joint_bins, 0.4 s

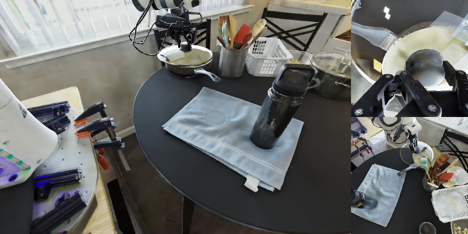R joints 2 42 22 -106 -31 160 17, 639 293 168, 24 14 -96, -47 88 1, 52. Camera 210 -402 481, 33 65 -69, 87 -49 -4

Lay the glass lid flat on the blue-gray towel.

116 106 124 90 128 148 127 34
